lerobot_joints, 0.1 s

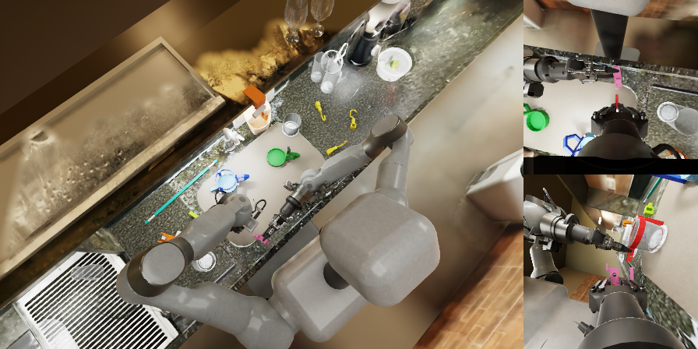R joints 1 34 -88 109 111 -12 -46, 201 68 101, -21 98 0, 25 5 -97, 26. L joints -68 -70 114 -124 -20 -1 42, 289 97 79, -9 -2 -100, -25 97 0, 8. Camera 132 133 1272, 23 -18 -96, -62 -79 0
{"right_j1.pos": 1.0, "right_j2.pos": 33.5, "right_j3.pos": -88.4, "right_j4.pos": 108.7, "right_j5.pos": 111.4, "right_j6.pos": -11.6, "right_j7.pos": -46.4, "right_grip.pos": 29, "left_j1.pos": -68.0, "left_j2.pos": -69.8, "left_j3.pos": 114.1, "left_j4.pos": -124.2, "left_j5.pos": -20.1, "left_j6.pos": -1.3, "left_j7.pos": 42.2, "left_grip.pos": 9}

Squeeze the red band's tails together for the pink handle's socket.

{"right_j1.pos": -3.6, "right_j2.pos": 33.6, "right_j3.pos": -88.0, "right_j4.pos": 108.5, "right_j5.pos": 118.8, "right_j6.pos": -11.8, "right_j7.pos": -43.5, "right_grip.pos": 0, "left_j1.pos": -68.0, "left_j2.pos": -69.8, "left_j3.pos": 114.1, "left_j4.pos": -124.2, "left_j5.pos": -20.1, "left_j6.pos": -1.3, "left_j7.pos": 42.2, "left_grip.pos": 0}
